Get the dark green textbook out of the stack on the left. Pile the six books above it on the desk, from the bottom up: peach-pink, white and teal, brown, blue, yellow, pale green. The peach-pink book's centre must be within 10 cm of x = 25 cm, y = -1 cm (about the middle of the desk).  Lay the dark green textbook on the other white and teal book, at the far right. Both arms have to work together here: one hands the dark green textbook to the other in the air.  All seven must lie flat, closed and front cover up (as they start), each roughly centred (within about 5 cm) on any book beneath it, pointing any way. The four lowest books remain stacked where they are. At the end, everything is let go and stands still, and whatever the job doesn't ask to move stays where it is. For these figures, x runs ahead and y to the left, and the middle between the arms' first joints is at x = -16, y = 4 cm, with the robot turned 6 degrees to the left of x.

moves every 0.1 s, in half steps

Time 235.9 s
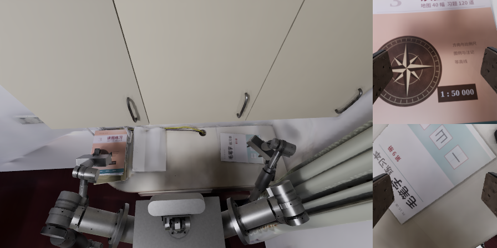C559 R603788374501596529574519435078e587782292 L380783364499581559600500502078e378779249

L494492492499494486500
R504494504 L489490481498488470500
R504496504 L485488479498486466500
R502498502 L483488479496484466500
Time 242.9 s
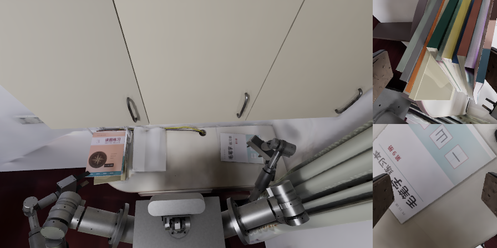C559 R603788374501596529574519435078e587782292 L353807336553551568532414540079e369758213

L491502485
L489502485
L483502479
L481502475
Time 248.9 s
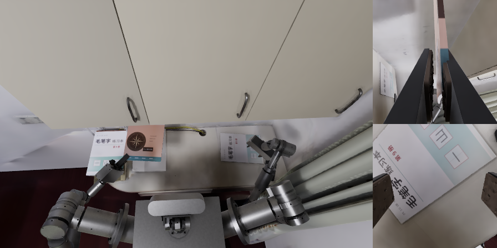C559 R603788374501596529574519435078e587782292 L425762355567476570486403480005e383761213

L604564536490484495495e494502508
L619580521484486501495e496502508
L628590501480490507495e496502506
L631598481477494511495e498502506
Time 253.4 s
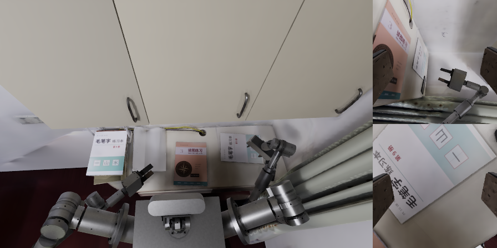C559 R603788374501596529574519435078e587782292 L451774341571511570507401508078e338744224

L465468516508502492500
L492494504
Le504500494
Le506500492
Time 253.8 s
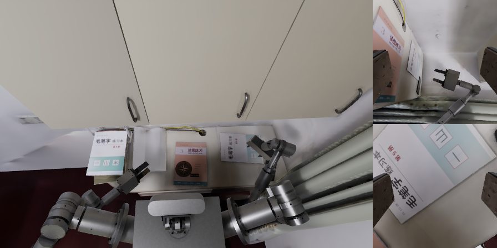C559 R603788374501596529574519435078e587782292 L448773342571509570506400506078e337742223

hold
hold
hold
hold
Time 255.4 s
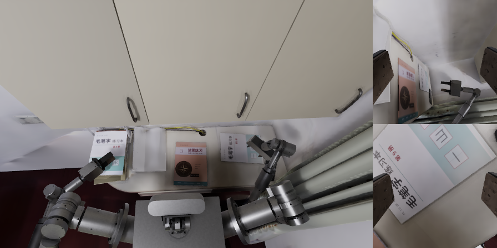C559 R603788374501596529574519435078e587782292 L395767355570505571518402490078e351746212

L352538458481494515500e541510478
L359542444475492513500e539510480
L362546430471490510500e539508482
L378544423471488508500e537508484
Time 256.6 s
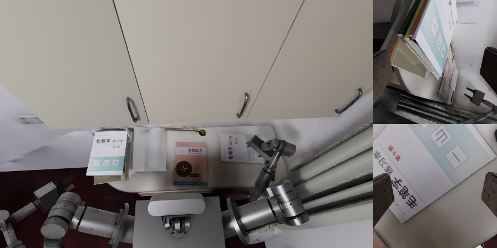C559 R603788374501596529574519435078e587782292 L345783324556540572526408531078e367750206

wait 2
L518550531e507524518
L563640590e523568557
L586650603e530574566
L557574557e518540537
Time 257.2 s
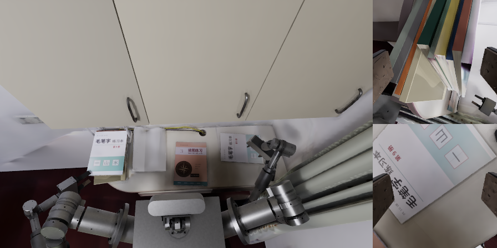C559 R603788374501596529574519435078e587782292 L357806338556540572525409532078e370759214

L515512511
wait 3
L500504500
L500506500
L500504502
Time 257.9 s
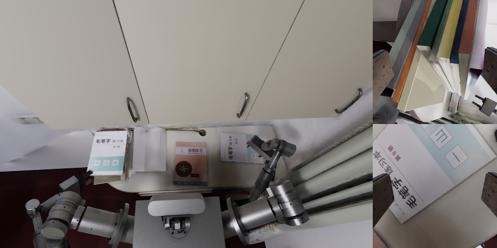C559 R603788374501596529574519435078e587782292 L358807339556540572525408532078e371760215

L500504502
L500504500
L500504500
L500506500
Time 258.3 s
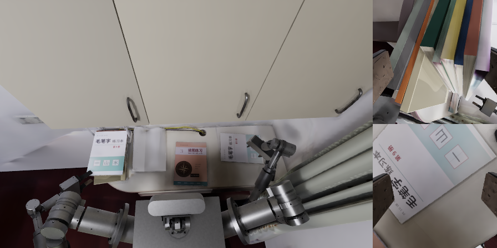C559 R603788374501596529574519435078e587782292 L358808339556540572525408532078e371760215

L500506500
L500504500
hold
L500500500
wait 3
L498502498
L494506494
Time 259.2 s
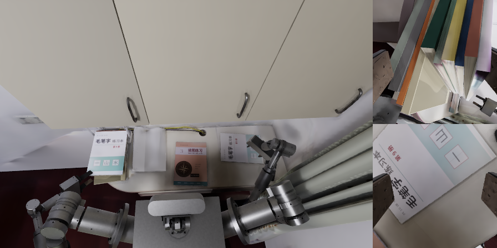C559 R603788374501596529574519435078e587782292 L357808339557540572525408531078e371761215

L489504485
L485502479
L481502477
L481500477
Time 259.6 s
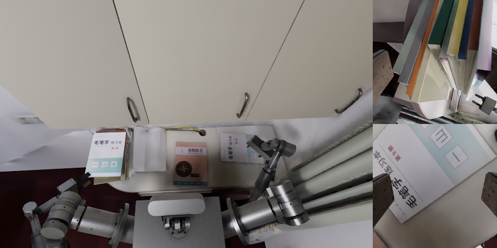C559 R603788374501596529574519435078e587782292 L355808336557539573525408530078e371760214

L481502477
L483502477
L483502479
L487502483
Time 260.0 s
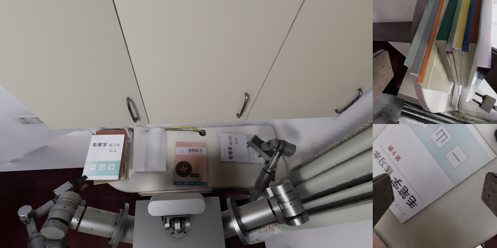C559 R603788374501596529574519435078e587782292 L351808331557539573525408530078e370759214

L500488498513500491500
L509476511525500481500
L513472517529500476500
L513470519529500476500
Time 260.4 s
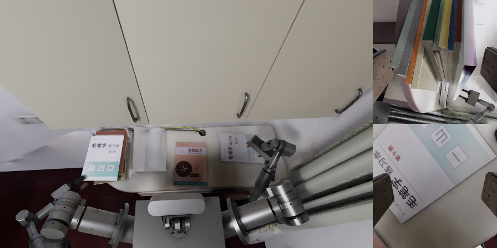C559 R603788374501596529574519435078e587782292 L352805332560520577513402516078e371763217

L513470519529500478500
L513472517529500478500
L507484510517500487500
L502494504
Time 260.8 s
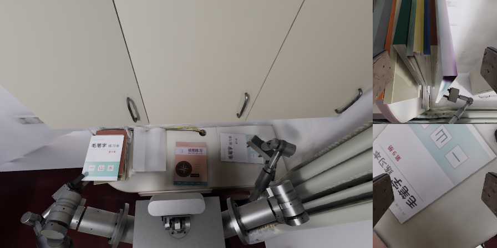C559 R603788374501596529574519435078e587782292 L354801335562500579500400501078e373767223

hold
hold
L500500500502500500460
L500500502502500500460
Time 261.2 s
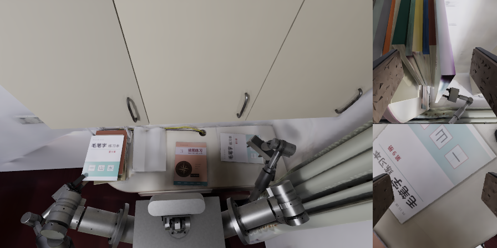C559 R603788374501596529574519435078e587782292 L354801335562500579500400500050e373767223

L500498502500500500460
L500500500500500500460
L500500500500500500473
L500502500500500500493
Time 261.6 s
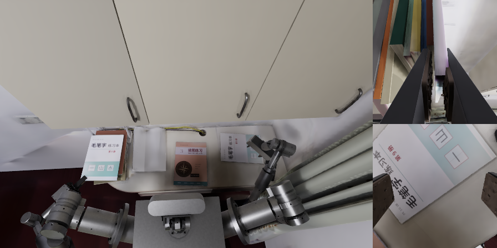C559 R603788374501596529574519435078e587782292 L354800335562500579500400500007e373767223

L500500500500500500494
L500500500500500500494
L516460499
L530420498
L552424493502506500494
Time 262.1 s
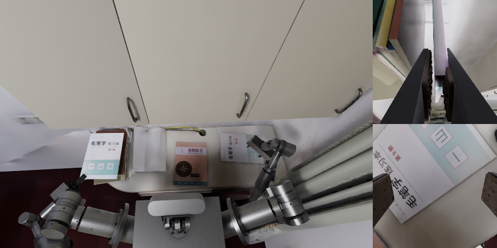C559 R603788374501596529574519435078e587782292 L358791334562500578500400500007e376765219

L573440492500514502494
L577446492500516502494
L581444492502516500494
L579446492500514500494
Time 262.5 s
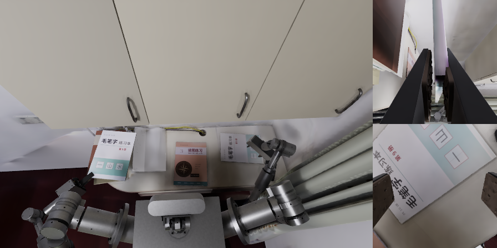C559 R603788374501596529574519435078e587782292 L375779333571501571501400500007e381762214

L577446492500514500494
L581444490500516500494
L581444492500516500494
L579444492502516500494
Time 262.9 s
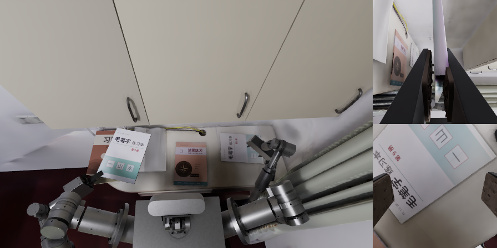C559 R603788374501596529574519435078e587782292 L392767331579501562501400500007e384760211

L577446492500516500494
L546466497500510500494
L510492499
hold
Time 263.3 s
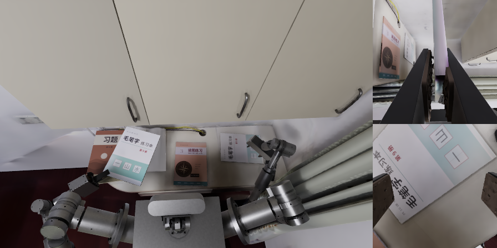C559 R603788374501596529574519435078e587782292 L401761331582500557501400500007e385759210

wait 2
L504498504502498500494e502500500
L513498517506496496494e502498498
L528498532512494493494e498498500
L544500542515492489494e500498500
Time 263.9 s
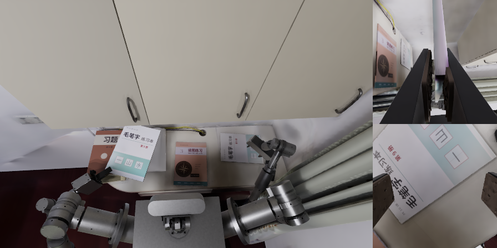C559 R603788374501596529574519435078e587782292 L404761336580494560498400493007e385759210

L553504551515488485494e502498500
L565512558515482485494e504496498
L577522558511480487494e504496498
L591538555505478486494e506496500
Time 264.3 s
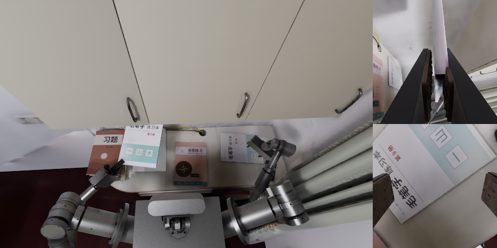C559 R603788374501596529574519435078e587782292 L419764348569479569490402481007e386758210

L604556546497478490494e508496500
L618570533488480495494e510496499
L629584517484482501494e512496499
L638592496480486507494e514498501
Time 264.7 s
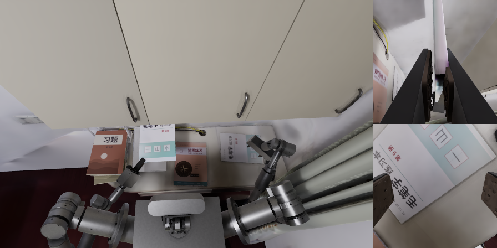C559 R603788374501596529574519435078e587782292 L444781354557485581492401488007e388758210

L648594474475492513494e514496499
L649590456473500515494e514498499
L644582440475506515494e514498501
L630570431479508517494e512498501
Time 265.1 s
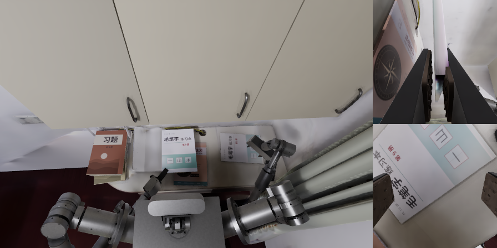C559 R603788374501596529574519435078e587782292 L475800344558507581504400506007e390757210

L608554434483510515494e510498499
L581538446487508509494e510498499
L548520467492506506494e506500500
L517506487e500500500
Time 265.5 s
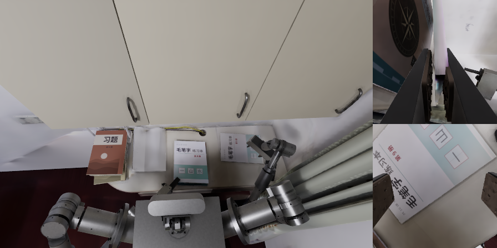C559 R603788374501596529574519435078e587782292 L489807335561518577510402514007e392757210

hold
hold
hold
hold
L502504502494500506540
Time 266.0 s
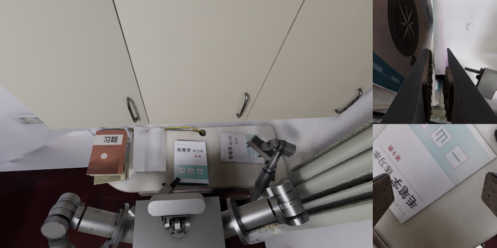C559 R603788374501596529574519435078e587782292 L489807335561519577511402515014e391758211

L504510504487500511540
L504514506485500515540
L504514506483500515533
L506512504483500513520
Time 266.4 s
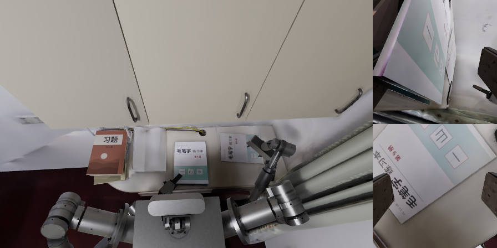C559 R603788374501596529574519435078e587782292 L490810336558534574521406526075e384763217

L506508504485500513500
L506510506485500513500
L504512506483502513500
L496502494492502506500
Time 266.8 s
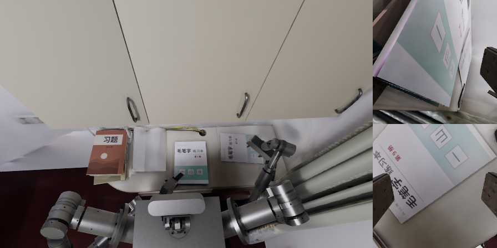C559 R603788374501596529574519435078e587782292 L491811337555547570529412537077e380768225

L487500483
L483502477
L481500477
L481500477
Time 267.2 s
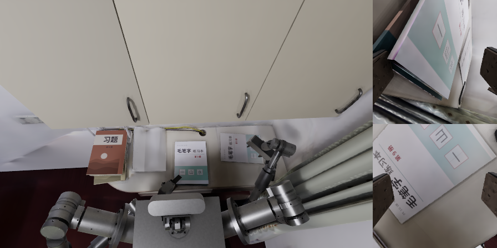C559 R603788374501596529574519435078e587782292 L488811333555547569529412537077e377765222

L481500477
L483500477
L489500485
L485480479
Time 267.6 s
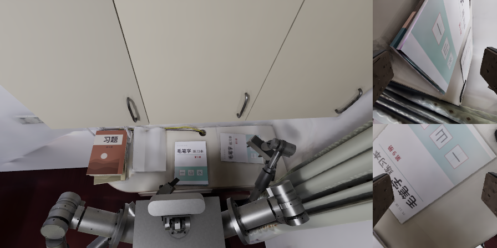C559 R603788374501596529574519435078e587782292 L485810329555547569529412537077e374761218

L476460469
L454450491506502494500
L439444521513504489500
L434442530515506489500
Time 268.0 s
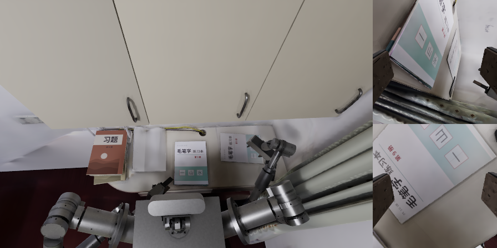C559 R603788374501596529574519435078e587782292 L475798328559539571525408531077e363755216

L436440531517506487500
L436440533517506487500
L434442530515506489500e422468528
L436440533517506487500
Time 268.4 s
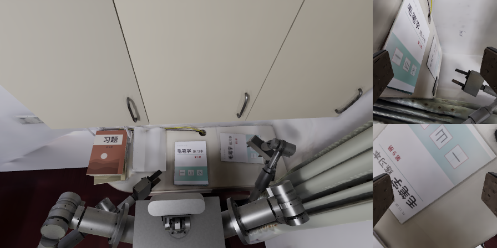C559 R603788374501596529574519435078e587782292 L461785335565524572515403519077e346749221

L436438533519508487500
L434440530517506487500
L436440531515506489500
L461466518508502494500
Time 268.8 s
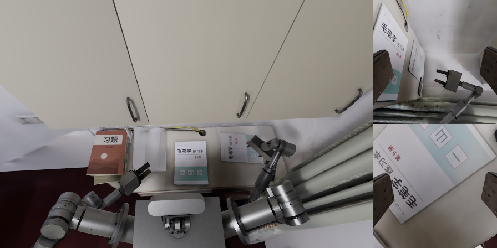C559 R603788374501596529574519435078e587782292 L448773342570510571507400507077e338742222

L490496503e504496492
hold
hold
hold
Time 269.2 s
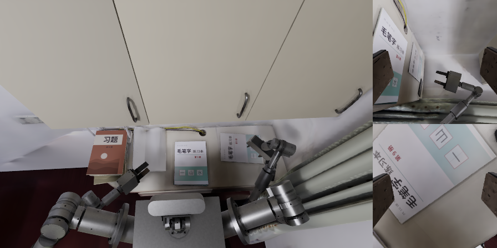C559 R603788374501596529574519435078e587782292 L447773342570509571508400506077e337742222

hold
L496498504e498500502
L481490515506500498500e502502500
L464482530512498499500e506504494
L446476541514498499500e513506491
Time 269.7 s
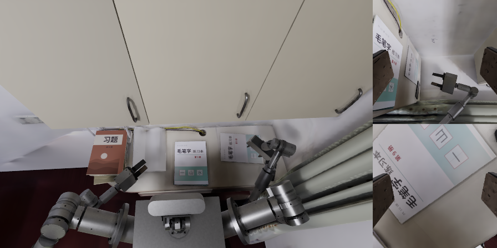C559 R603788374501596529574519435078e587782292 L443769346570504572506400500077e338742221

L429474546516498501500e517508487
L413476547520498505500e519508485
L402478541518500505500e523510483
L390484532514500507500e527510479
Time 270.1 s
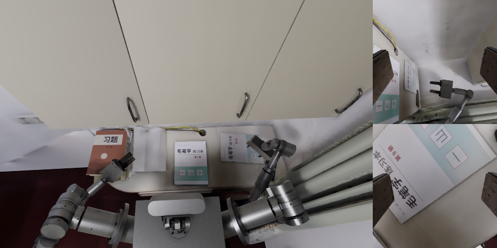C559 R603788374501596529574519435078e587782292 L424764355570497572508401488077e343744217

L379496521509500513500e531510478
L371508507503500514500e533510478
L360522492495500516500e537512478
L355534476487498515500e539512478
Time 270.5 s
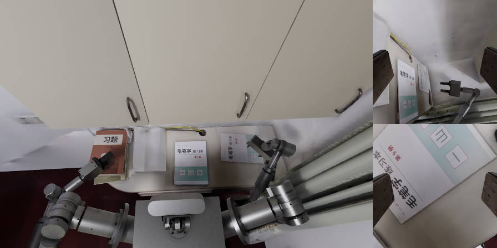C559 R603788374501596529574519435078e587782292 L396766355570504571518402488077e350746213

L356542460481494515500e539510478
L357548446477492513500e541510480
L362552432471490510500e541510482
L376548425469488508500e537508484
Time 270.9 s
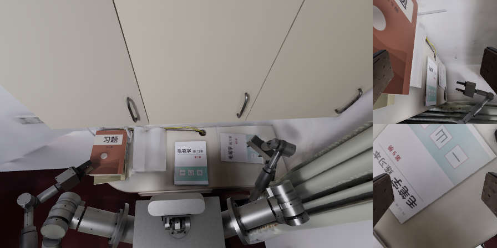C559 R603788374501596529574519435078e587782292 L366776343565524572527404508077e358748209

L388546420470486504500e537508486
L406540423472486502500e533508490
L426532432476486501500e527506491
L449524447482490499500e518502493
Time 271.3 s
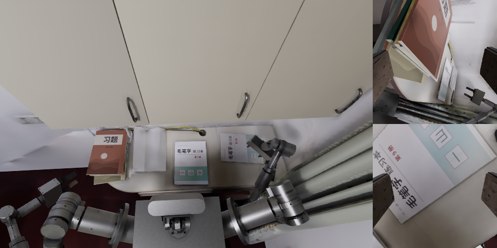C559 R603788374501596529574519435078e587782292 L347784328557539572526408529077e364750207

L474514469490494499500e510502497
L491504489e504502498
hold
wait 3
L516550531e507526520
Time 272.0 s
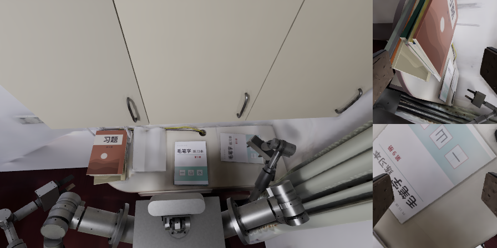C559 R603788374501596529574519435078e587782292 L345787326556541572526409532077e366751208

L563642590e523568559
L588652603e528574568
L557572557e516538537
L517514513
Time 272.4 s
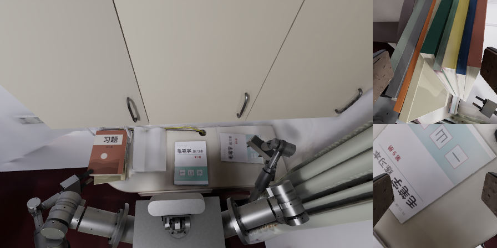C559 R603788374501596529574519435078e587782292 L358809340556541572525409532077e370761216

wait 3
L500502500
L500504500
L500504500
L500506500
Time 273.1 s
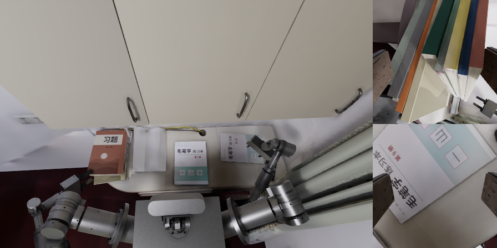C559 R603788374501596529574519435078e587782292 L357809340556541572525409532077e370761216

L500504500
L500504502
L500506502
L500506500
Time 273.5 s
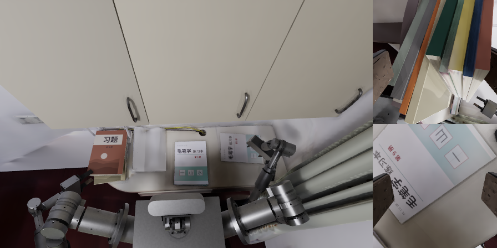C559 R603788374501596529574519435078e587782292 L357810340556541572525409532077e370761216

L500504500
L500502500
L500500500
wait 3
L498502498
L494506494
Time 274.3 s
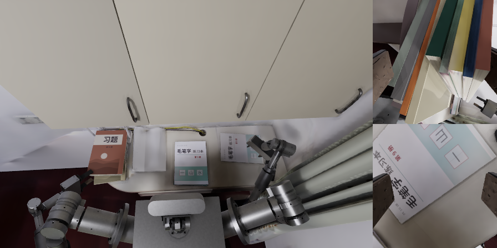C559 R603788374501596529574519435078e587782292 L357810341556540572525408531077e370761216

L489504485
L485500481
L483502477
L481502477
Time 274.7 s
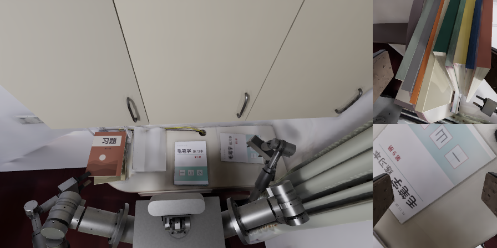C559 R603788374501596529574519435078e587782292 L354810337556539573525408531078e370761216

L481502477
L481500477
L485500479
L489502483
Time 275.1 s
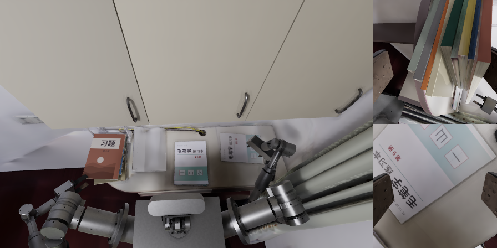C559 R603788374501596529574519435078e587782292 L351810333556539573525408531078e369760215

L500488498513500491500
L509476511525500481500
L511470517529500478500
L511470519529500478500
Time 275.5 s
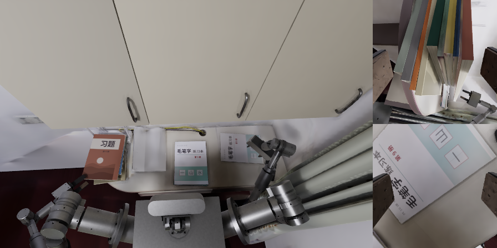C559 R603788374501596529574519435078e587782292 L351807334560521577513402516078e370763219

L513470521529500478500
L513472519529500476500
L507484510517500485500
L502496504
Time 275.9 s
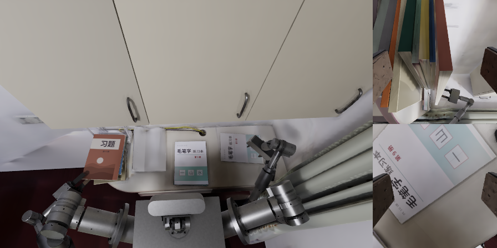C559 R603788374501596529574519435078e587782292 L353803337562501579500400501078e372768224

hold
hold
L500498500502500500460
L500498500502500500460
